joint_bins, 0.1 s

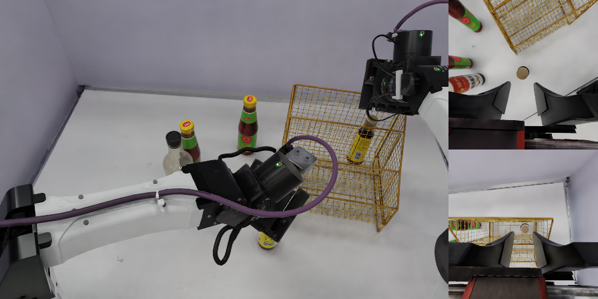R joints 5 106 107 -43 9 7, 496 -279 245, 75 -8 -65, -10 -99 0, 44. L joints -62 98 85 -39 -18 -19, 245 -50 168, 55 -36 -75, -57 -82 -3, 54. Camera -107 -1 777, 64 7 -77, 10 -100 0

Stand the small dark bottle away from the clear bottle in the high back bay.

133 120 119 128 131 131 160 129 120 124 125 125 125 164
